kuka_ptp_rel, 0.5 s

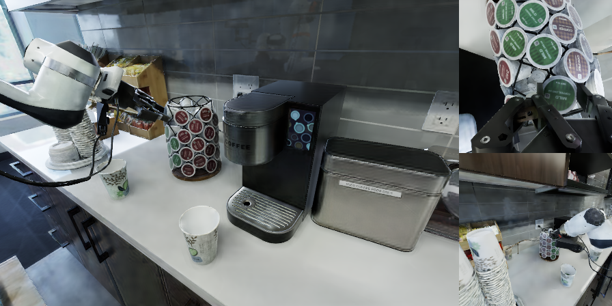R joints -26 -14 29 -137 -78 167 114, 607 51 241, 77 -25 -59, 48 84 27, 48. Camera 172 -549 463, 70 54 -47, 60 -80 -3

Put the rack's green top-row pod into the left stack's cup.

PTP_REL {A1 12.27, A2 -9.08, A3 -5.58, A4 -9.11, A5 20.49, A6 -4.75, A7 -16.56}
GRIP(7.7)
